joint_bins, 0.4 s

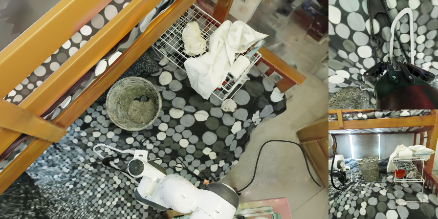R joints 46 32 4 -125 -9 159 23, 342 432 23, 1 0 -100, -57 82 0, 14. Camera 310 311 1411, 25 -2 -97, -8 -100 0

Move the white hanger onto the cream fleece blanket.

164 130 109 150 108 104 165 0
